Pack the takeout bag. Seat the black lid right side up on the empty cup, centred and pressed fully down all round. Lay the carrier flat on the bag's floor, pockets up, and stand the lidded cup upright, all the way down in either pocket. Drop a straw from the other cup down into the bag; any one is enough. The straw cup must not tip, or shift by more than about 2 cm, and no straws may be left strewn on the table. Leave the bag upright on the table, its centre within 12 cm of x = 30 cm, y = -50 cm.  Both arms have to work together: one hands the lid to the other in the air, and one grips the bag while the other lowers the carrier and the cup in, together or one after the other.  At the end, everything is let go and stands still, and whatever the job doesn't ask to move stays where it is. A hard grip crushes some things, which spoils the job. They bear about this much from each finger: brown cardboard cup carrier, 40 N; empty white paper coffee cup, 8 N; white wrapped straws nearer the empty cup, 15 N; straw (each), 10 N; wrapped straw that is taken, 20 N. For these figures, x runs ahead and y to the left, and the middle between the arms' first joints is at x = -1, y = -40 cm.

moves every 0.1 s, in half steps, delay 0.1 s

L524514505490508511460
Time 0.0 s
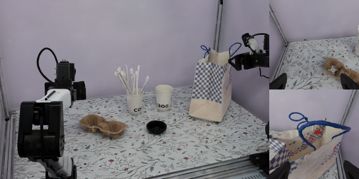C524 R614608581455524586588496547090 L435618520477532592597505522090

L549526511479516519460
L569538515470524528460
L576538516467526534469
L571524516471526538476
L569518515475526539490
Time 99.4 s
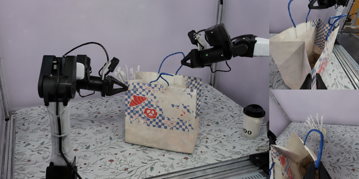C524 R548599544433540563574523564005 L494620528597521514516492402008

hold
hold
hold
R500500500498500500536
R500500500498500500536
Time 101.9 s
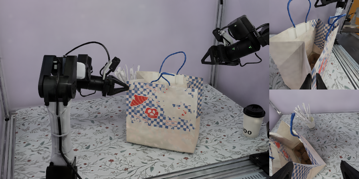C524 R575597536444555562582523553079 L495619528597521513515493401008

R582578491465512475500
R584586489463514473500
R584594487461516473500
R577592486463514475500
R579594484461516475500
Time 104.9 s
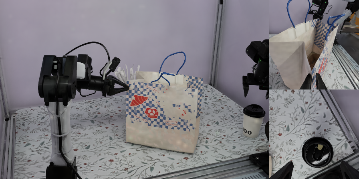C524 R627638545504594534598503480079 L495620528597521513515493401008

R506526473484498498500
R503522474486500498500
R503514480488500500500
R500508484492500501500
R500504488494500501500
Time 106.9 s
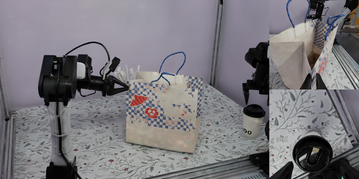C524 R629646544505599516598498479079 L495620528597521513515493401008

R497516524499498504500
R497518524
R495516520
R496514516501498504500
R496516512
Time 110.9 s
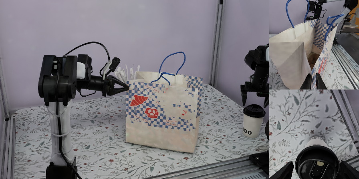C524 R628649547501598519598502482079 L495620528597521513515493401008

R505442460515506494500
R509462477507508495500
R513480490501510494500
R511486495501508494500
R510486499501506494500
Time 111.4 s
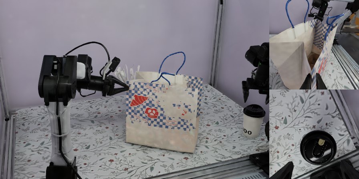C524 R627642541502597526598503483079 L495620528597521513515493401008

R510484499503506496500
R508486501
R504492501
R502496500
hold
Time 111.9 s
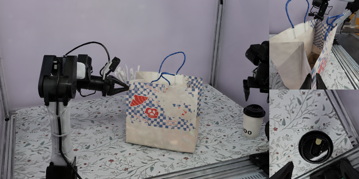C524 R628641541504596527598501480079 L495619528597521513515493401008

hold
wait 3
R502516516494498501500
R504526529488498502500
R503534537485498504500
R499534540487496506500
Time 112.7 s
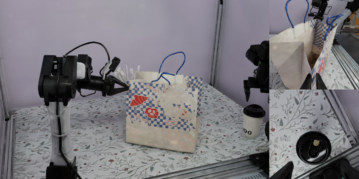C524 R629642542506597523598499478079 L495620528597521513515493401008

R493528535495494507500
R492520529499492508500
R493518525501494508500
R493518521499494508500
R492520515499494506500
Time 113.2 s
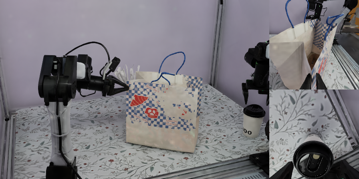C524 R630647547506599516598498478079 L495620528597521513515493401008

R492522511499494506500
R493526507499496506500
R493526505499496506500
R494526501497496506500
R494522499497496506500
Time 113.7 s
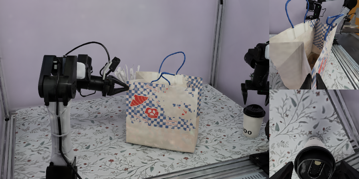C524 R630648549505599517598499479079 L495619528597521513515493401008

R494520497497496504500
R497520496497498504500
R497520496496498503500
R496514497
R496506499
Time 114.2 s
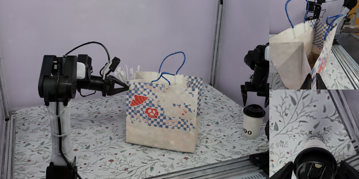C524 R629650549504599516598500480079 L495620528597521513515493401008

R498504502
hold
hold
hold
hold
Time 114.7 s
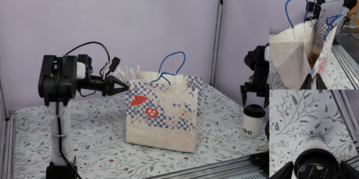C524 R629651549502599515598501480079 L495620528597521513515493401008

R500500498500500500469
R500500498500500500469
R500500498500500500480
R500500498500500500488
R500500498500500500488
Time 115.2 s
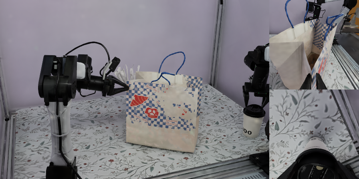C524 R629651549502599515598501480061 L495620528597521513515493401008

R500500498500500500488
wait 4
R500476498
R499450496500498500490
R489416492505492505490
R477384489511484510490
R461372477514474516490
R449368461515466520490
R438374451517458522490
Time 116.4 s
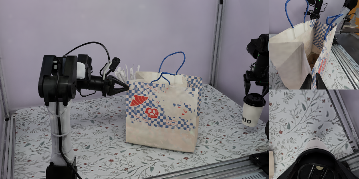C524 R627636549497597522599506486061 L495620528597521513515493401008

R433380447519454523490
R431386446521454525490
R430390448521454525490
R428392450523454525490
R426392452523454525490
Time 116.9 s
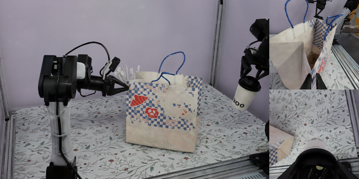C524 R615614542477591533597519514061 L495620528597521513515493401007

R424392451525454526490
R426390454525454526490
R421392457525454524490
R417392460523454523490
R408396465521454521490
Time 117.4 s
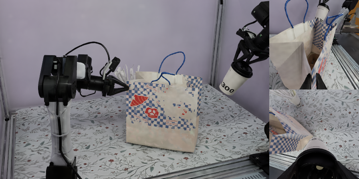C524 R601594533453580538584527546061 L495620528597521513515493401007

R401402472518456519490
R402420481516460514490
R407434487515466512490
R416448493515472510490
R416448497519472511490
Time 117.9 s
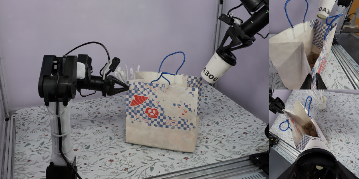C524 R582581528438574526564528571061 L495620528597521513515493401007

R409448500523470511490
R404452505527470510490
R397458512529470510490
R399462515531470510490
R405460515531472510490
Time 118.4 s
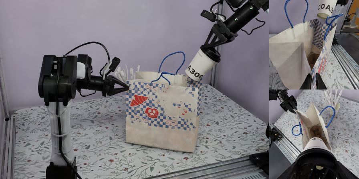C524 R567578527435573520550522584061 L495620528597521513515493401007

R426460512527478512490
R436462510524480513490
R447468507525484511490
R449466505522484513490
R449466507522486513490
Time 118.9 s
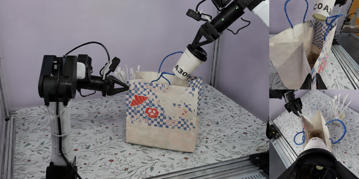C524 R556578529433572518538513591061 L495620528597521513515493401007

R453468508518488513490
R457468506517490512490
R461466505516490514490
R463468503516490514490
R465468503515490512490
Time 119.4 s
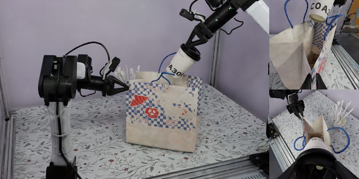C524 R550578530432571518533508594061 L495620528597521513515493401007

R466470501515492512490
R467472502511494512490
R478478497509496509490
R482474498509496511490
R484474498509498511490
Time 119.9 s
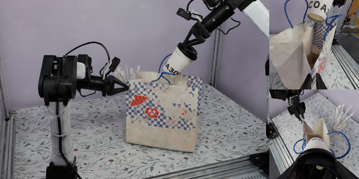C524 R548578531431570518530505595061 L495620528597521513515493401007

R484474498509498511490
R484474498507498511490
R486474498507498511490
R490478503505500509490
R494488503503500504490
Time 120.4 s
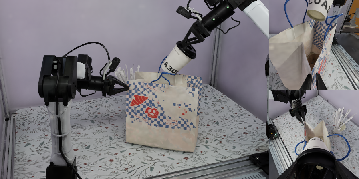C524 R547576530429568519529504596061 L495620528597521513515493401007

R496496501
hold
hold
hold
hold
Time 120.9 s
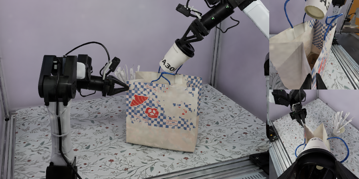C524 R545574531427566520529503596061 L495620528597521513515493401007

hold
hold
R502504498
R502504498
R502504498
R502504500
R502504500
R502504500
R502504500
R502504500
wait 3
R498522502504504503490
R496542503507508507490
R495548505511512512490
R489510509517512526490
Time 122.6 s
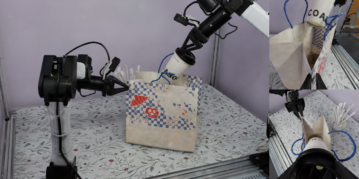C524 R546582530433571519530502596060 L495620528597521513515493401007

R482472514518512533490
R478472515514512530490
R480482515509510523490
R484494512506510519490
R491488509504508517490
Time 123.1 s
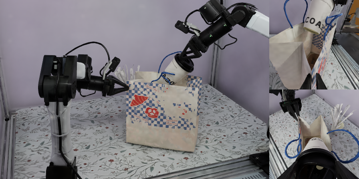C524 R545589531430566526533498594060 L495620528597521513515493401007

R493484505504506517490
R494482503504506517490
R496488501502506514490
R496492503502506514490
R496488503502504514490
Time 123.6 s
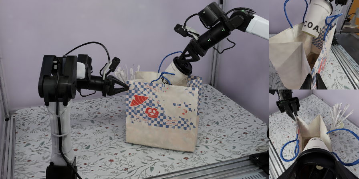C524 R545592532430565528535498594060 L495620528597521513515493401007

R498484502502504514490
R498474502502504514490
R498472502502504514490
R498474502502504512490
R500476502502504512490
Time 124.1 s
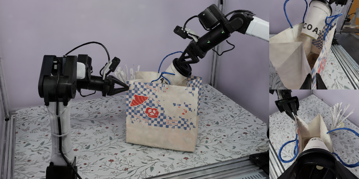C524 R544594532429564528535498594060 L495620528597521513515493401007

R500478502501504510490
R500486500501502506490
R498494500
hold
hold
